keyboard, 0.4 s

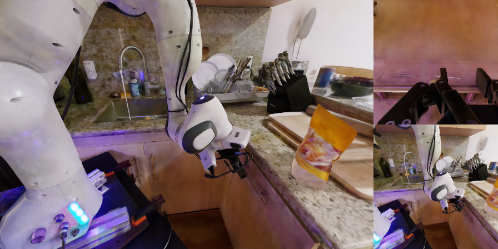R 206 446 453, 47 88 5, -12 1 99, 44. Camera 513, 0 46 89, 100 1 0

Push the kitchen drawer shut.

> d17 w3
